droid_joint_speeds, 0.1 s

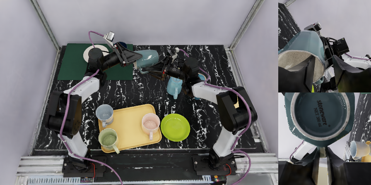R joints 22 104 58 48 -47 89, 373 3 254, 36 93 3, 5 1 -100, 15. L joints -14 100 65 45 48 -68, 414 49 302, 45 -88 11, -47 -14 87, 34. Camera -164 53 958, 51 -1 -86, -1 -100 0

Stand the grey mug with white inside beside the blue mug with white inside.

[0.02, -0.17, 0.01, -0.71, 0.20, -0.60, 1.00, 0.22, -0.40, -0.09, -1.00, 0.03, 0.72, 0.61]
